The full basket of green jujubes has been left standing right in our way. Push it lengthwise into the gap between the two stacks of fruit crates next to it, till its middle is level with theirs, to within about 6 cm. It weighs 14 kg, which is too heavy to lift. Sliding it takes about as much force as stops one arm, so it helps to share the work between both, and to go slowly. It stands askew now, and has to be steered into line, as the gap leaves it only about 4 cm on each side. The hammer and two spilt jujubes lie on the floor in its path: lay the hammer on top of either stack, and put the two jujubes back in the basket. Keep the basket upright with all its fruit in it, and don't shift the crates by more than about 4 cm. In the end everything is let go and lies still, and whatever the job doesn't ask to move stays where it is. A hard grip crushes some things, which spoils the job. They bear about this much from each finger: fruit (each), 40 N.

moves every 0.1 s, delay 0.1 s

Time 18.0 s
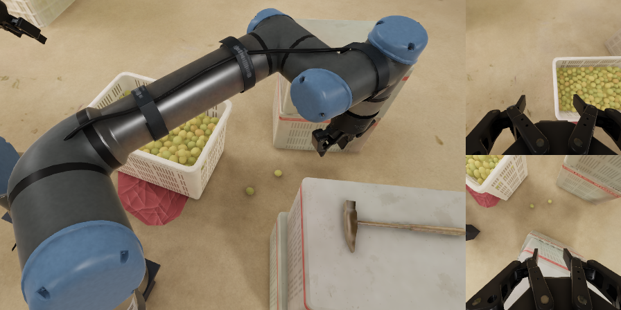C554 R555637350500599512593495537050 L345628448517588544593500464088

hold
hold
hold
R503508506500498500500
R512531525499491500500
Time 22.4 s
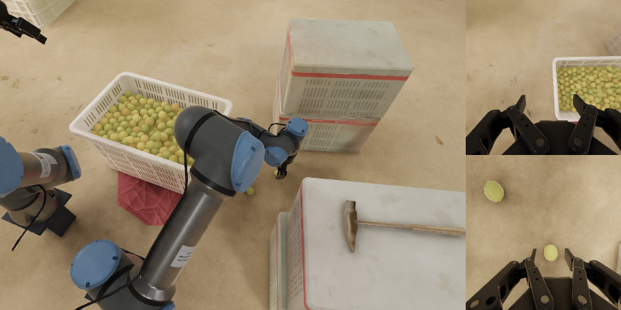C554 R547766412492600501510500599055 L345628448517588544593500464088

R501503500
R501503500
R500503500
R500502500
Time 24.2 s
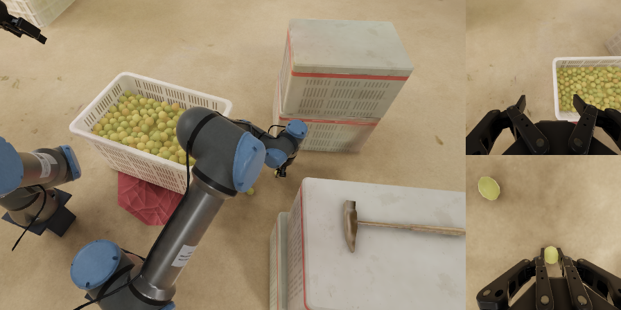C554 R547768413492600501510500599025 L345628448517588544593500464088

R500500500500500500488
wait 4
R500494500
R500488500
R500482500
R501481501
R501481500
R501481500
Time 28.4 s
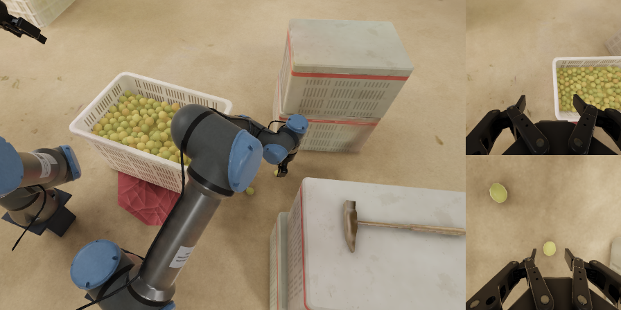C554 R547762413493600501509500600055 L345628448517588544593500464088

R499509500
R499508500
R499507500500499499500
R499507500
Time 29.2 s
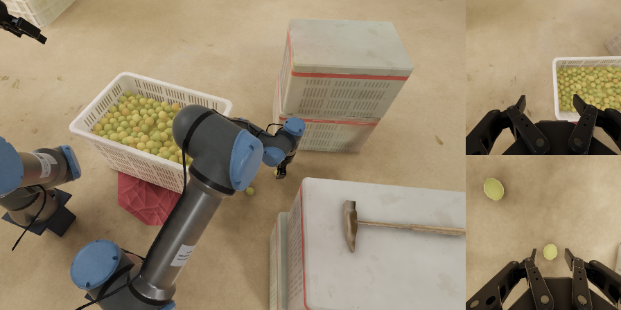C554 R547766413495600501508500600055 L345628448517588544593500464088

R500506500
R500504500
R500505500
R500505500500499499500
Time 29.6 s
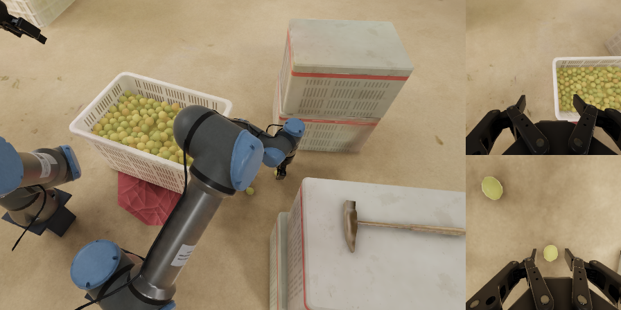C554 R547767412495600501508500600055 L345628448517588544593500464088

R500505500
R499505500
R499505499
R499506499
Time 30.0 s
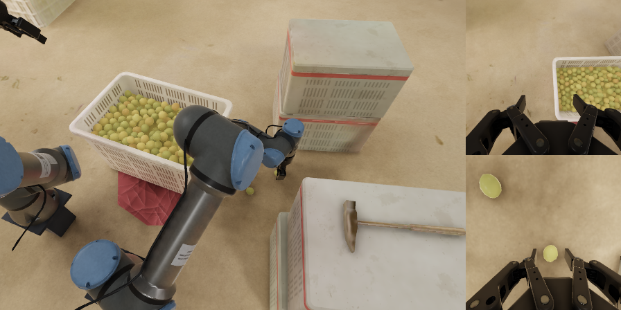C554 R547768413496600501507500600055 L345628448517588544593500464088

R499505499
R499504499
R499503500
R499503500
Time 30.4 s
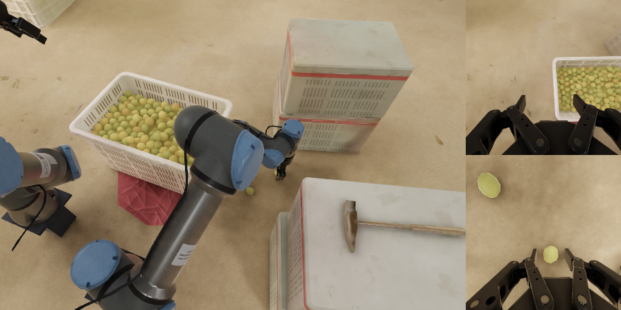C554 R547769413496600501507500600055 L345628448517588544593500464088

R499502500
hold
hold
R500501500500500500460
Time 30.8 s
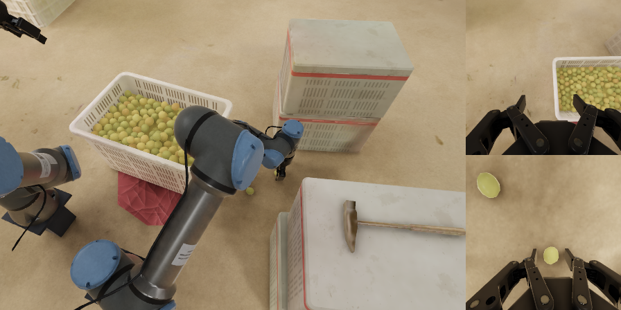C554 R547769413495600501507500600055 L345628448517588544593500464088

R500501500500500500460
R500500500500500500460
R500500500500500500475
R500500500500500500487
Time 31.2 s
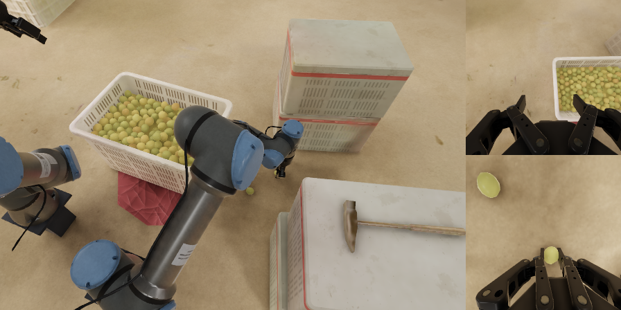C554 R547769412496600500507500600027 L345628448517588544593500464088

R500500500500500500487
R500500499500500500487
hold
R499499499
R499498499
R499498499
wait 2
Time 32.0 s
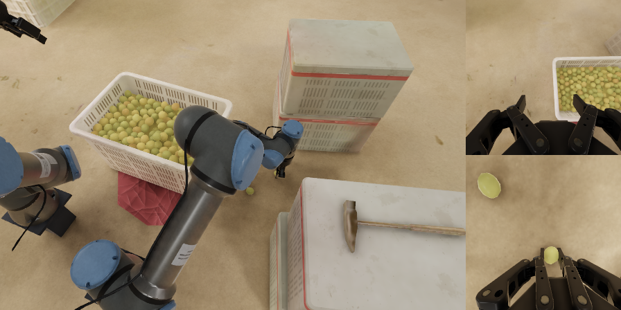C554 R547769412496600501507500600027 L345628448517588544593500464088

hold
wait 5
R500494500
R500488500
R500484500
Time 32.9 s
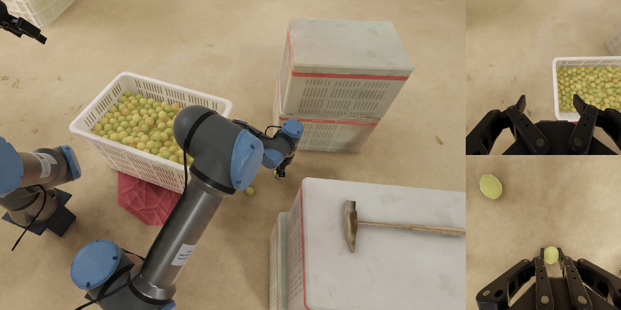C554 R547767412496600500507500600027 L345628448517588544593500464088

R500484500
R500484500
R500483500
R500485500
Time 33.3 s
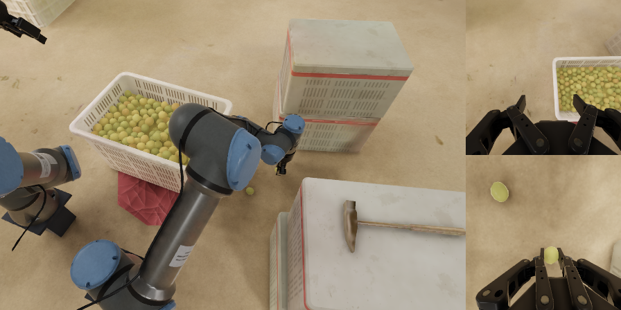C554 R547761412496600500507500600027 L345628448517588544593500464088

R500492500
R500498500
hold
hold
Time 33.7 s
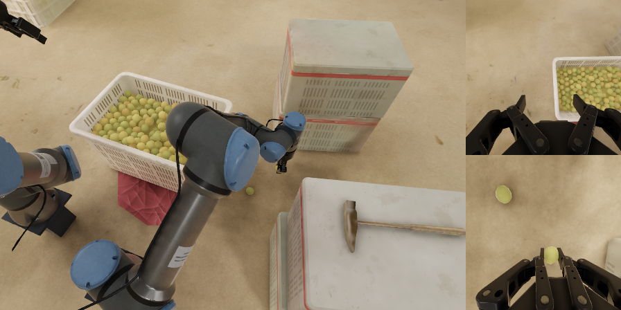C554 R547758412496600500507500600027 L345628448517588544593500464088

R495487509
R481452531502501500490
R457403557504502500490
R431360571506502500490
R448401547504501500490
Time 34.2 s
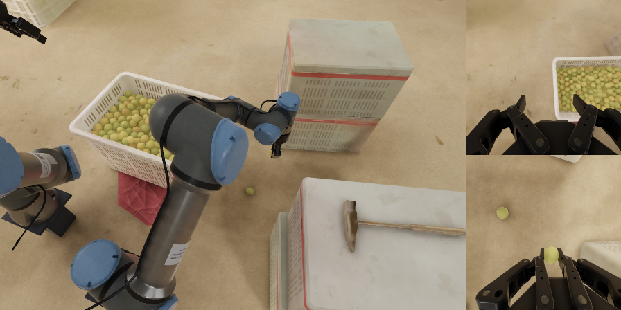C554 R536737425495600503509497600027 L345628448517588544593500464088

R436391540505502500490
R420379531505502501490
R429392527505502501490
R435408511504501502490
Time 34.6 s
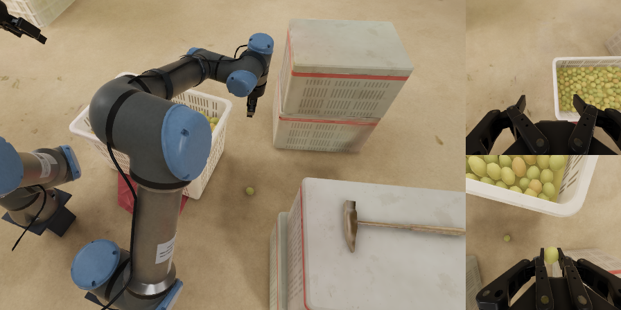C554 R510693440495599509511491599027 L345628448517588544593500464088

R439420502503502502490
R438418500503501502490
R473464498
R494492500
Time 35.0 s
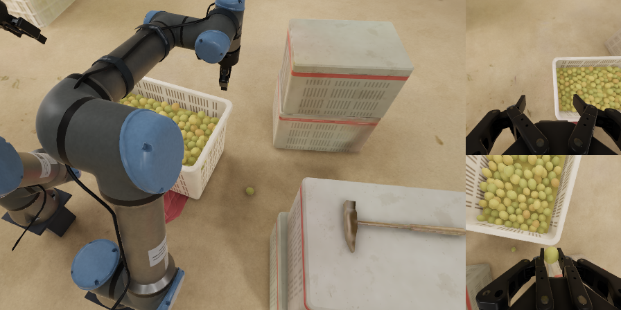C554 R490666440493599513513488598027 L345628448517588544593500464088

hold
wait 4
R494512501499500500490
R477541502496498499490
R456577499493497498490
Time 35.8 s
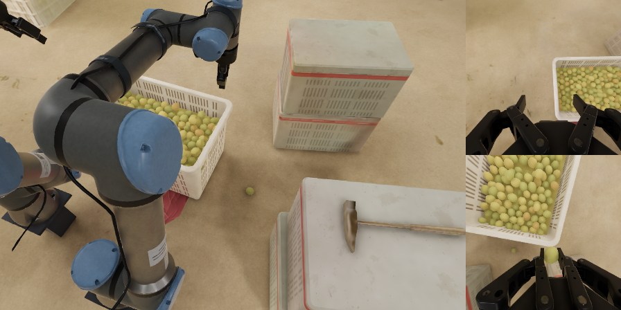C554 R487667441493599513513488599027 L345628448517588544593500464088

R443597492491496498490
R445591485491497498490
R461564485493497498490
R481530491497498499490
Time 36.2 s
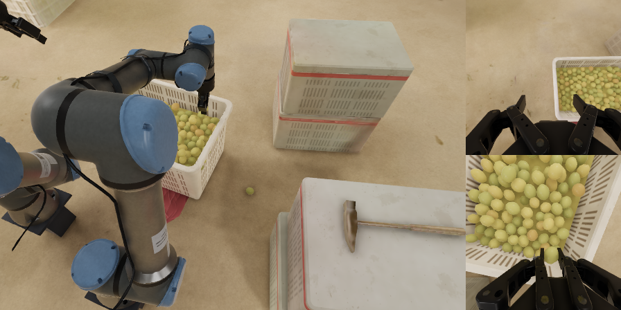C554 R470695438494600503508497600027 L345628448517588544593500464088

R496508497
hold
hold
hold
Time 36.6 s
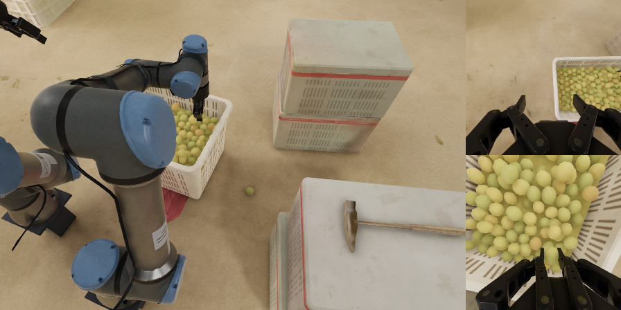C554 R465702436495600501507499600027 L345628448517588544593500464088

hold
R500503499
R500504499
R500506499
R500505499
R500505500
R500504500
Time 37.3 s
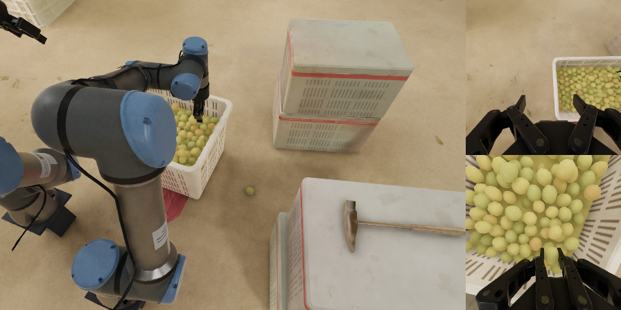C554 R465704436495600501507499600027 L345628448517588544593500464088

R500505500
R500504499
R500504499
R500504499
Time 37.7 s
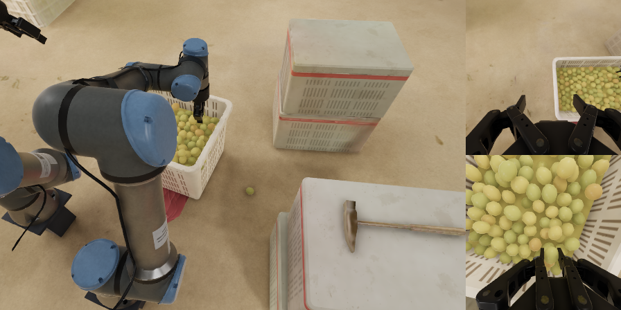C554 R465705436495600501507499600027 L345628448517588544593500464088

R500504500
R500504500
R500504500
R500504499
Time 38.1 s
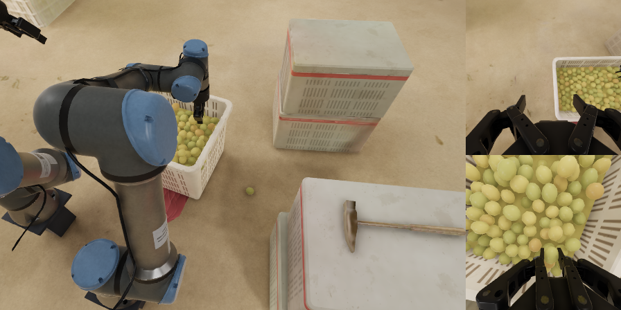C554 R465706436495600501507499600027 L345628448517588544593500464088

R500504499
R500504499
R500503500
R500502500
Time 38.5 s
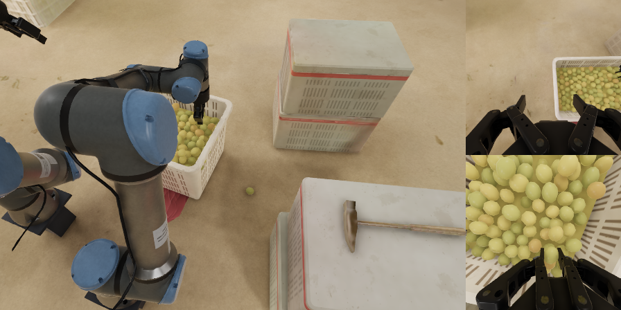C554 R465707436495600501507499600027 L345628448517588544593500464088

hold
hold
hold
R500500500499500500529
R500500500500500500529
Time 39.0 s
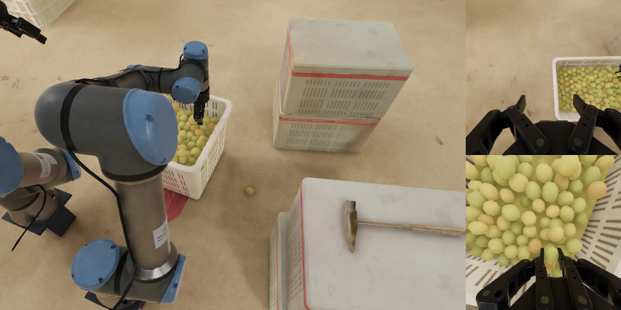C554 R465707436495600501507500600027 L345628448517588544593500464088

R500498500500500499529
R500498500500500499519
R500491500500500500507
R500486500
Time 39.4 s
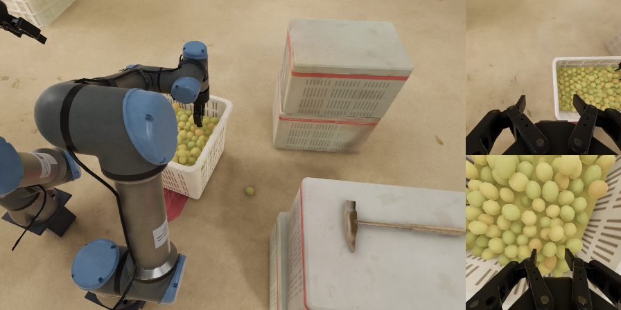C554 R465707436496600500507500600055 L345628448517588544593500464088

R500481500
R500481500
R500481501
R500482500
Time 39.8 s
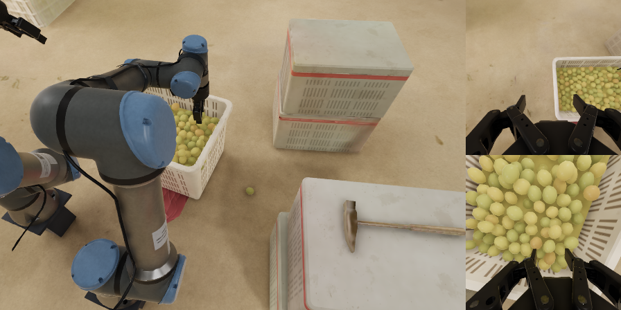C554 R465702436496600500507500600055 L345628448517588544593500464088

R500481500
R500487500
R500493501
hold
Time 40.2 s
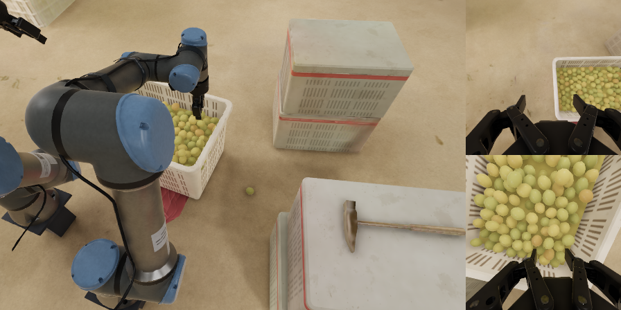C554 R465697436496600500507500600055 L345628448517588544593500464088

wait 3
R516482499503502502500
R552442493510506506500
R584405483517510509500
R578409478517509507500
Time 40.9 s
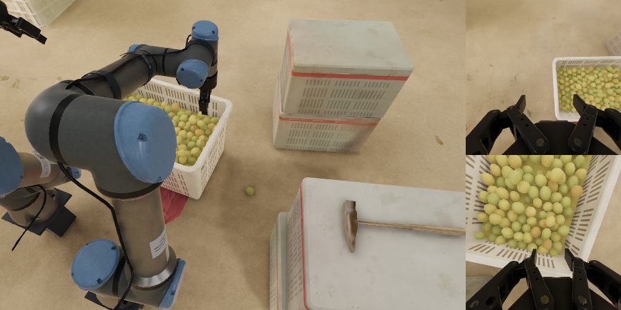C554 R476684435491599508511493599055 L345628448517588544593500464088

R541451486509505504500
R510487495
hold
hold
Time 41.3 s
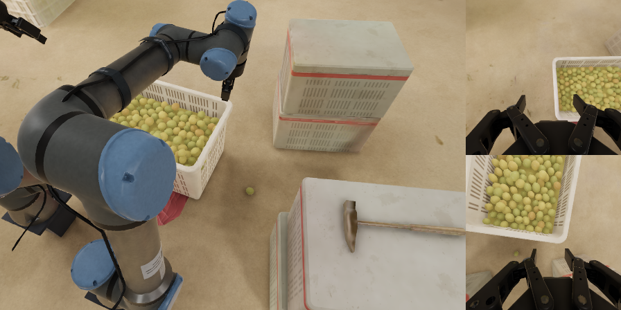C554 R491666431487597520518483597055 L345628448517588544593500464088

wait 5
R509522497499499501500
R532574485495498504500
R556640461492497508500
R543610466494498507500
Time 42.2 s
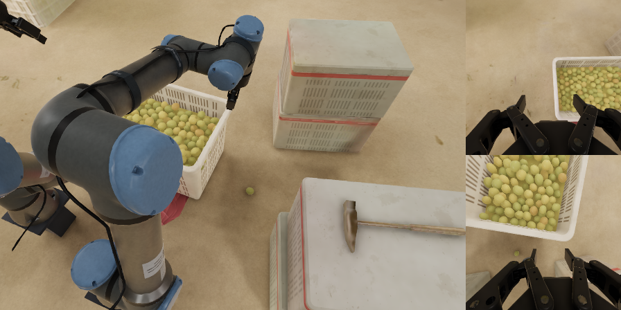C554 R495675429485597518517485597055 L345628448517588544593500464088

R539626445494498510500
R532639424495498512500
R527622431495499511500
R510592438498499509500
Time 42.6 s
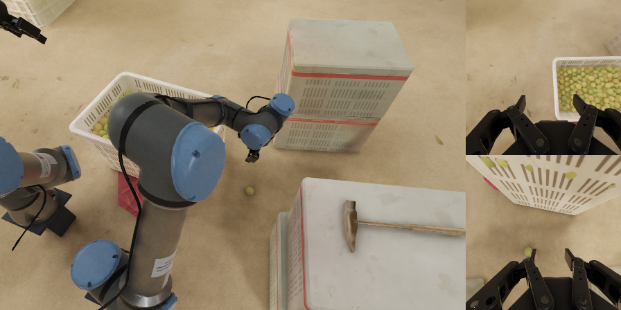C554 R512727409472596508516496599055 L345628448517588544593500464088

R502561456499500506500
R502550461499500505500
R500511491
hold
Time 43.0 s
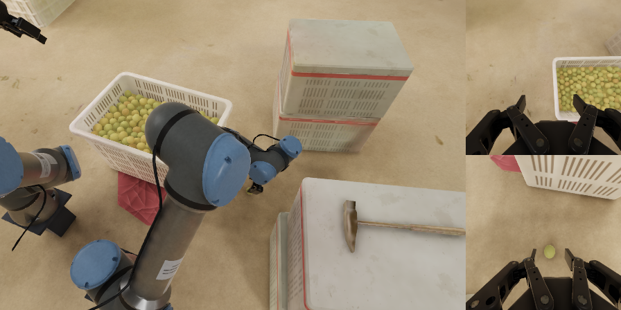C554 R515754390463593505515501599055 L345628448517588544593500464088

hold
hold
R501505501
R501510501
R501513501
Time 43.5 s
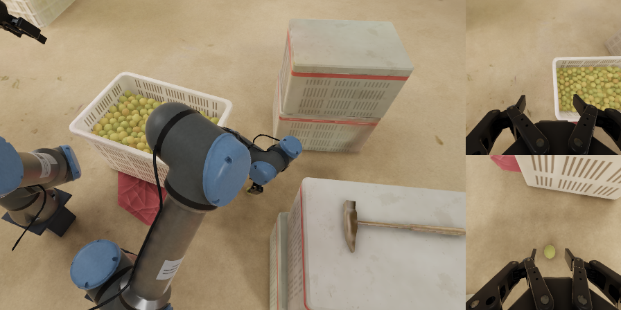C554 R515755390463593505515501599055 L345628448517588544593500464088

R501512501
R501511501
R500510501
R500507501
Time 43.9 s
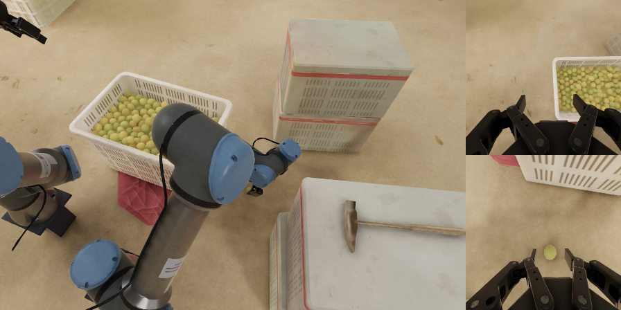C554 R515759390463593505515501599055 L345628448517588544593500464088

R501506501
R500506500
R500507501
R500506501
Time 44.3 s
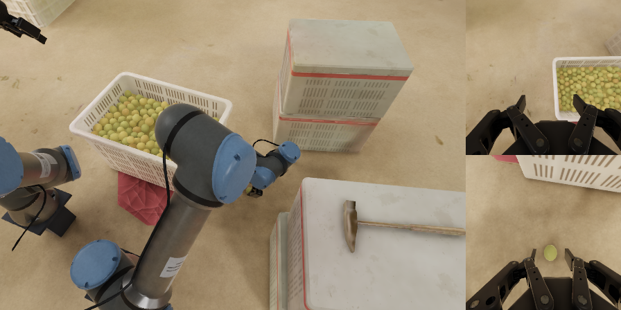C554 R515762390463593505515500599055 L345628448517588544593500464088

R500506500
R500505501
R501504501
R501504501
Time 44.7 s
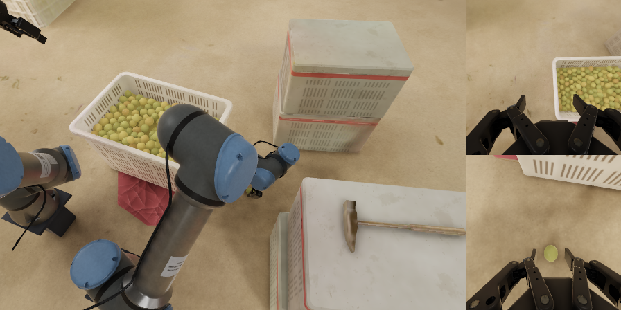C554 R515764390463593505515501599055 L345628448517588544593500464088

R501503501
R500503501
R500503501
R500503501
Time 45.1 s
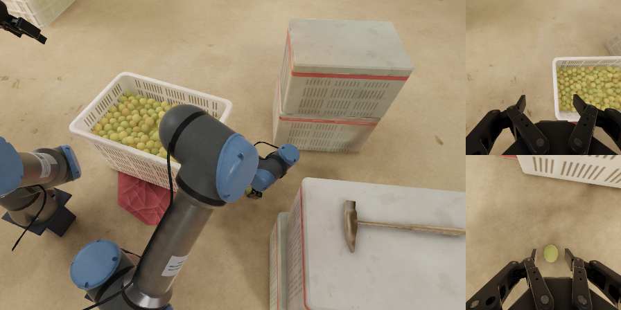C554 R515765390463593505515501599055 L345628448517588544593500464088

R500503500
R500503500
R500503501
R500503500
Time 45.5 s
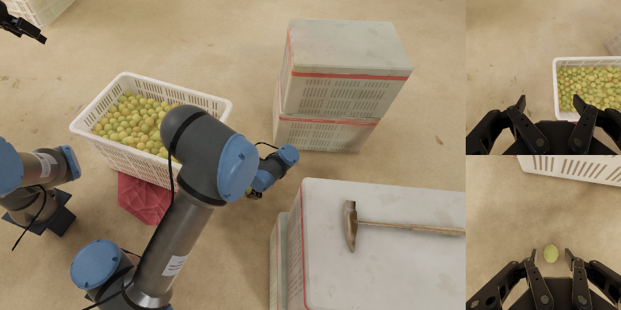C554 R515766390463593505515500599055 L345628448517588544593500464088

R500503501
R501503501
R500503501
R501502501
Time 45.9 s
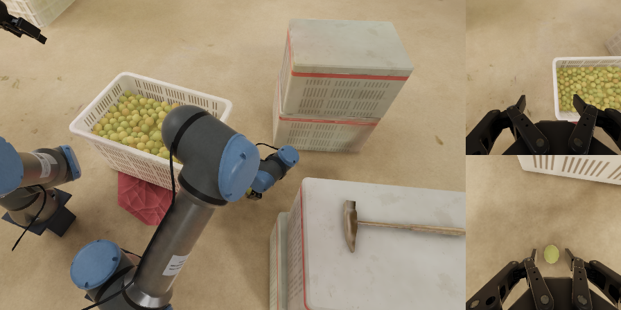C554 R515767390463593505515501599055 L345628448517588544593500464088

hold
hold
hold
hold
R500500500500500500460
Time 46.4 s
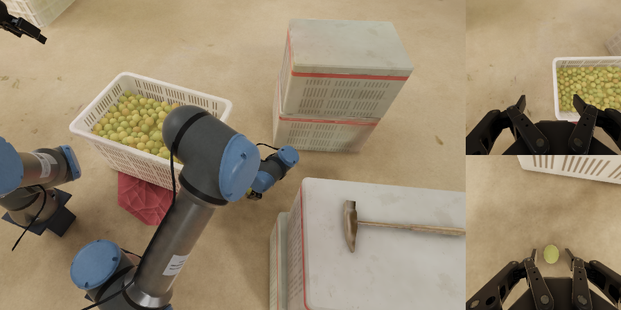C554 R515768390463593505515500599055 L345628448517588544593500464088

R500500500500500500460
R500500500500500500460
R500500500500500500475
R500500500500500500487
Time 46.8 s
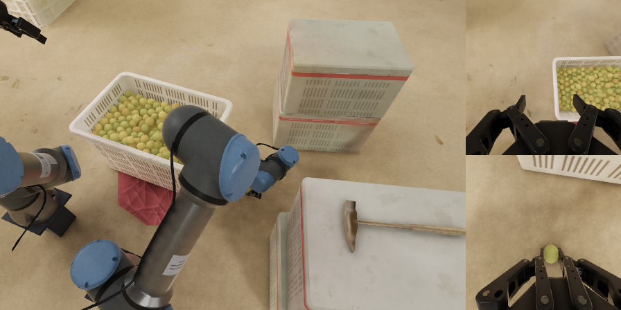C554 R515768390463593505515500599027 L345628448517588544593500464088

R500500500500500500487
R500500500500500500487
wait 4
R500494500
R500488500
R500483500
R500482500
R500482500
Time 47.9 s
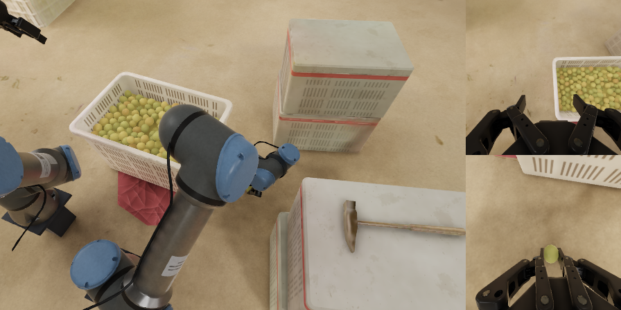C554 R515764390463593505515501599027 L345628448517588544593500464088

R500482500
R500484500
R500490500
R499495500
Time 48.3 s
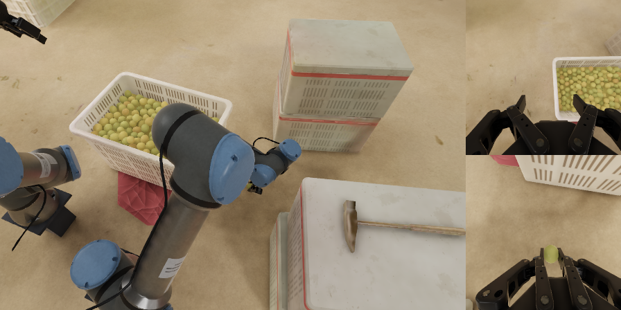C554 R515759390463593505515501599027 L345628448517588544593500464088

hold
hold
hold
hold
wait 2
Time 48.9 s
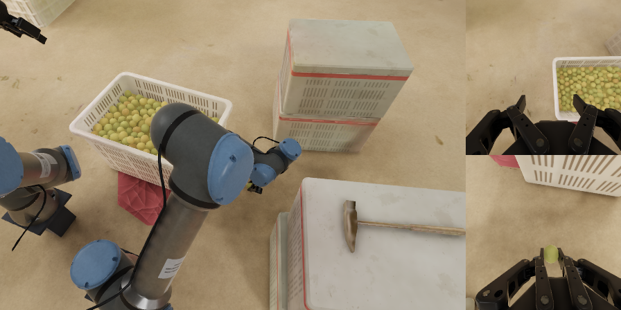C554 R515758390463593505515500599027 L345628448517588544593500464088

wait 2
R501484512501498499490
R499440541503495495490
R491381575505490490490
R490404558504493491490
R476382559505491490490
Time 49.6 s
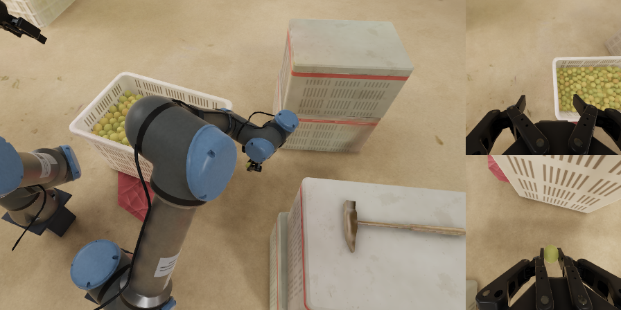C554 R513732406469595507508496600027 L345628448517588544593500464088

R461363553507490490490
R465378546507491492490
R465402525506494494490
R474433513503496496490
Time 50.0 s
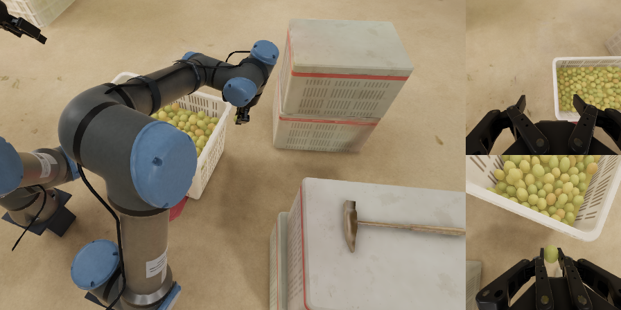C554 R501690423478597511496488599027 L345628448517588544593500464088

R478443512503496496490
R496487502
hold
hold
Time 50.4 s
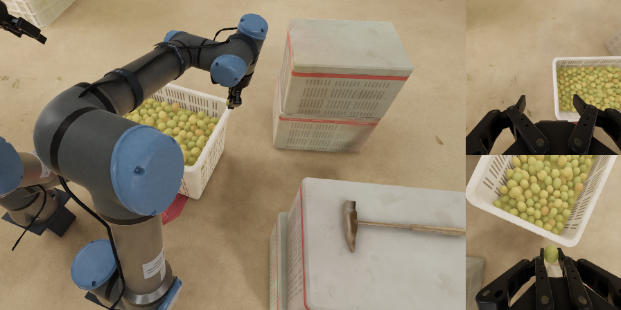C554 R495675426481597513492485599027 L345628448517588544593500464088

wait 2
R487508510
R451529532497497500490
R405553554495494499490
R373569559493491499490
R413546535496495499490
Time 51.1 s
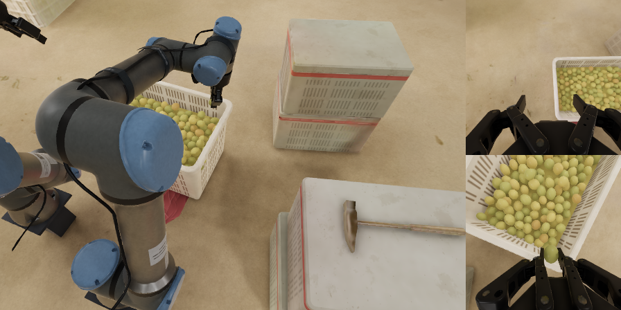C554 R473686439482598509487489599027 L345628448517588544593500464088

R422541523496495499490
R444530513497497499490
R453524511497497499490
R490507502
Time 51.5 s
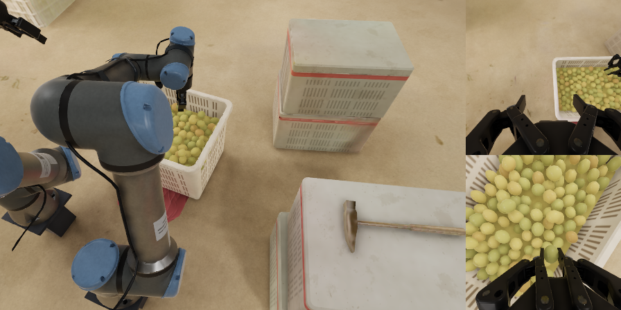C554 R444701447483598503481494598027 L345628448517588544593500464088

hold
hold
hold
hold
